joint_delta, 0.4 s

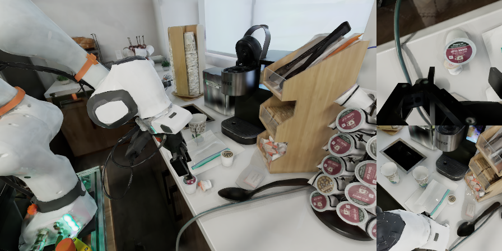R joints -14 -24 -11 -168 -10 162 7, 372 -155 93, 28 -11 -95, 39 92 1, 72. Camera 225 -552 477, 33 81 -49, 90 -42 -9

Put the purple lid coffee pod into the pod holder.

R497575502493496577503501
